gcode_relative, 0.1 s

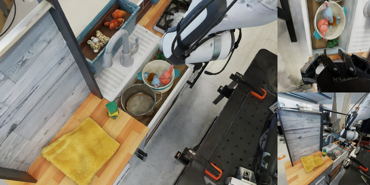R 588 -175 125, 20 -2 -98, 98 4 20, 49. Camera 401 295 948, 22 -28 -93, -79 -61 0

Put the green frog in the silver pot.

G91 G1 X2.2 Y0.3 Z-9.9 A-0.1 B-1.2 C-0.1 S49.5
